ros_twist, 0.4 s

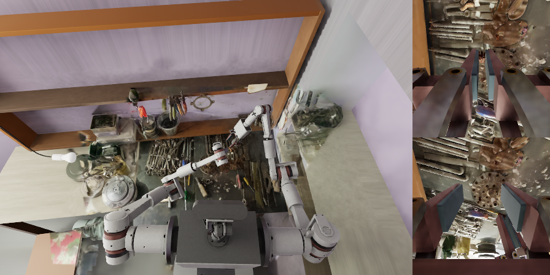R 587 -93 226, -4 39 -92, -93 -35 -11, 43. L 519 -25 200, 40 -7 -91, -91 -19 -38, 7. Camera -122 29 1351, 55 2 -83, 2 -100 -1

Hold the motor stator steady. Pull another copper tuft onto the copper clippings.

right_twist: {linear: {x: 0.000, y: 0.000, z: 0.000}, angular: {x: 0.00, y: 0.00, z: 0.00}}
right_gripper: {position: 0.044}
left_twist: {linear: {x: 0.003, y: -0.012, z: -0.023}, angular: {x: 0.00, y: 0.00, z: 0.00}}
left_gripper: {position: 0.000}
